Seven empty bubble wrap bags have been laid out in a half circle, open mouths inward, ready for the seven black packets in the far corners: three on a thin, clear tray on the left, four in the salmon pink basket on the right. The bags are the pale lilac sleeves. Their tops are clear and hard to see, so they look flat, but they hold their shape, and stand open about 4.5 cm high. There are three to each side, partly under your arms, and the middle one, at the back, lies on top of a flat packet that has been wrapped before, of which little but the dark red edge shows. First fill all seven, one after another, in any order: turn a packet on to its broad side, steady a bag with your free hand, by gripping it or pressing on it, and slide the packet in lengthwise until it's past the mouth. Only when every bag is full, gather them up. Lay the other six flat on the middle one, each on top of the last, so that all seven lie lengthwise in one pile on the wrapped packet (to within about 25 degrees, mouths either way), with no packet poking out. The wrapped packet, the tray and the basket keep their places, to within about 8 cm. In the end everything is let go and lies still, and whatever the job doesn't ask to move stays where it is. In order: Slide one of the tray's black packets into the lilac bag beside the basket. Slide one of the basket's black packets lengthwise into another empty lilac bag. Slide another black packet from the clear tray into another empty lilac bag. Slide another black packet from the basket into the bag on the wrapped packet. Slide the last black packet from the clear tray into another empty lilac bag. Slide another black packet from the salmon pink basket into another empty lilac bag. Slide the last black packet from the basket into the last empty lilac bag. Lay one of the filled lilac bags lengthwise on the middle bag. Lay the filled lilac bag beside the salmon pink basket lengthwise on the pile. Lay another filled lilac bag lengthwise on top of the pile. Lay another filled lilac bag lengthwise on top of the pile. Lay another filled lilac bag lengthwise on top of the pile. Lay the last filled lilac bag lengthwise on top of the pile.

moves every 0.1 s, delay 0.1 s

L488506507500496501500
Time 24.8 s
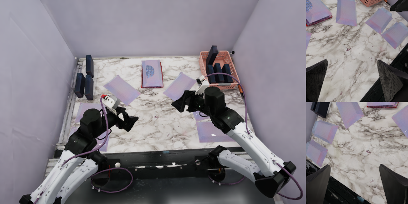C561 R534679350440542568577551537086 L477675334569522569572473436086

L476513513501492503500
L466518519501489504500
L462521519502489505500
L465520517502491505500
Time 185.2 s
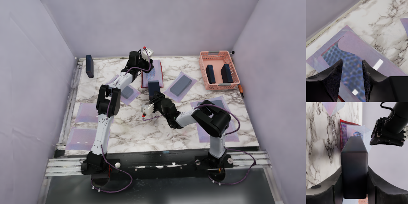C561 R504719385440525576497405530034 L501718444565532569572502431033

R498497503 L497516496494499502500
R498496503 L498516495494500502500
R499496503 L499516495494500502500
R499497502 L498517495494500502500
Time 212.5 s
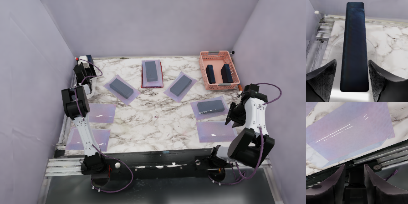C561 R607713334504600508591500458033 L392727441484523596599500517055

L502513504
L502513503
L501510501
L501505500
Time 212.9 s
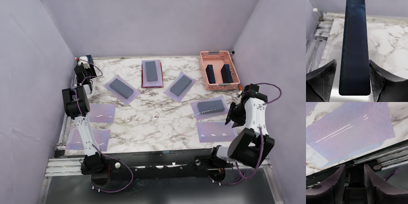C561 R607713334504600508591500458033 L392730442484525596599500517055

hold
L500496501
L500496501
L500496501
L499496501
L500497501
L499497501
L500498500
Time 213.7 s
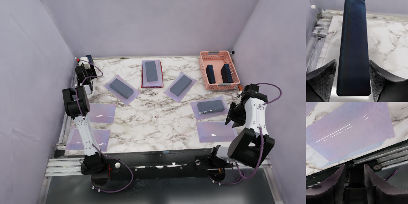C561 R607713334504600508591500458033 L392731442484525595599500517055

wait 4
L500499500501500500460
L500498500501500500460
L500498500501500500460
L500499500500500500466
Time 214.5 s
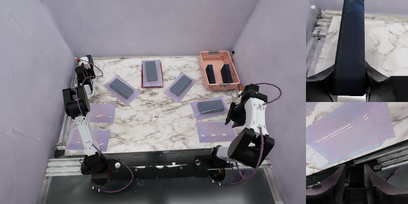C561 R607713334504600508591500458033 L392731442484525595599500517034

L501499500500500500466
L501499500500500500466
L501475498
L500451496
L501428493
L501407493502500501490
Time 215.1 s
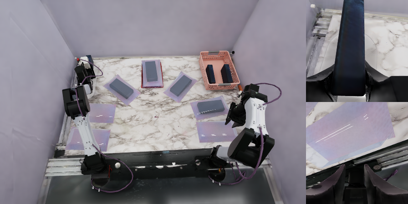C561 R607713334504600508591500458033 L393730441484528595599499517034

L501415497505500502490
L500411498506500502490
L501417495504500501490
L501442494
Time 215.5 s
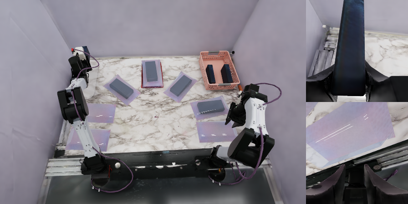C561 R607713334504600508591500458033 L393708441484525595599500517034

L502456495
L501469496
L501480497
L501480498
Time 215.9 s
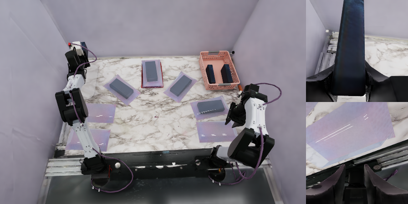C561 R607713334504600508591500458033 L393700440484527595599499517034

L501477499504500501490
L500476500504500501490
L500475500505500502490
L500479501504500502490
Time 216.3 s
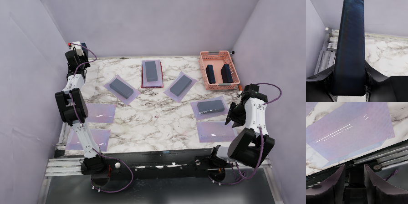C561 R607713334504600508591500458033 L393699439484528595598499517034

L500487501503500501490
L499498501
L499506501
L500508501
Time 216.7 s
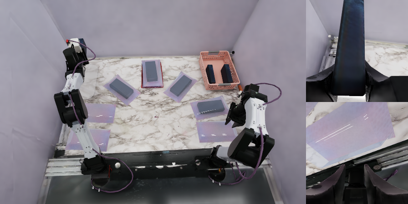C561 R607713334504600508591500458033 L393693439483524596599500517034

L500508501
L500508501
L500508501
L500508501
L500508501
L499507501
L499507501
L500508500
L500508501
L500508500
L500508500
L500507499
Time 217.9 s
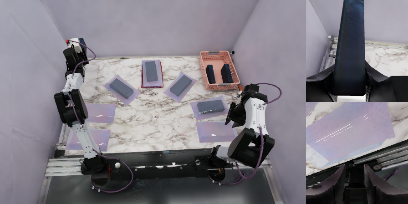C561 R607713334504600508591500458033 L393693440483523596599500517034

L500504499
L500503499
L500502499
L501502499
L512504490497504496490
L524504481496507493490
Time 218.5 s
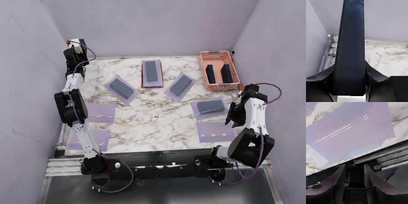C561 R607713334504600508591500458033 L393695440483524596599500517034

L535503472495510489490
L531488476498510491490
L536471476501511490490
L538465476502512489490
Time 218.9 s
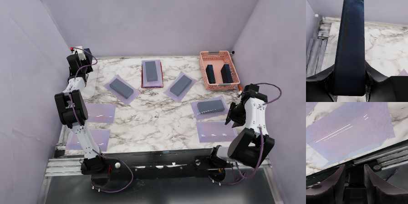C561 R607713334504600508591500458033 L399705433490534593599493513034

L543474469499513487490
L534481475499511489490
L536487474497512488490
L539490472496512487490
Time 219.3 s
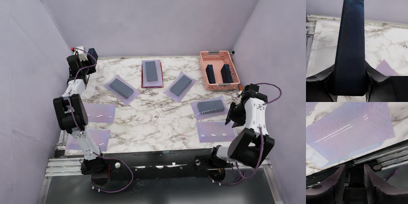C561 R607713334504600508591500458033 L408700427502534594599485504034

L544493466494514486490
L536488471496511488490
L538485472497512488490
L539486471497513487490
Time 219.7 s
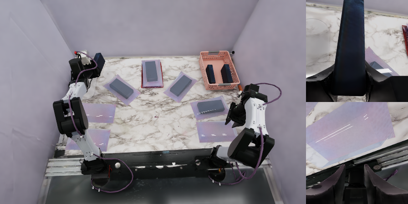C561 R607713334504600508591500458033 L417701420514538591597475496034

L544490465495514485490
L535490471495512488490
L536490470495512487490
L539490469495513487490
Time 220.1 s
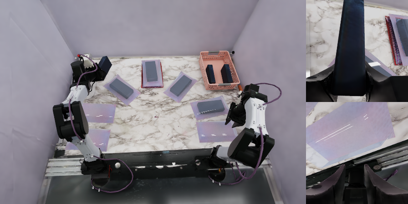C561 R607713334504600508591500458033 L426701413526539588593465489034

L545494462494514485490
L537492469495512488490
L538490469495513487490
L538490469495513486490
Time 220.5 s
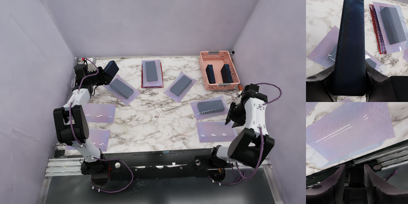C561 R607713334504600508591500458033 L437702406538540584588455482034

L543493462493514485490
L534493468494512487490
L535490469495512487490
L538490468495513487490
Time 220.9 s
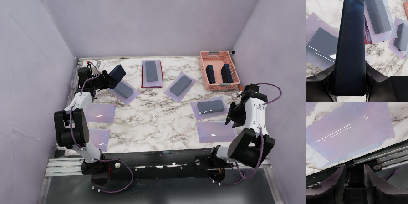C561 R607713334504600508591500458033 L446703399549540578581446477034

L544493462493515485490
L534490469495512488490
L536488470495513488490
L536487469494512489490
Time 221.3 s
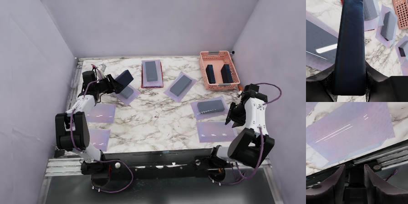C561 R607713334504600508591500458033 L456704391559540570573436474034

L540489464492514489490
L534490468493512491490
L536492465491512492490
L536495462487512493490
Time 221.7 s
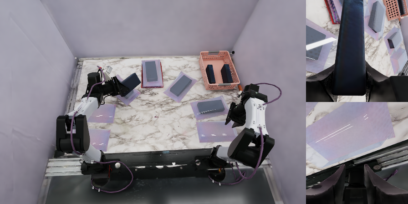C561 R607713334504600508591500458033 L465703385568538563566431470034

L539498458484513494490
L531497463485511494490
L532498461484511495490
L533497460484511495490
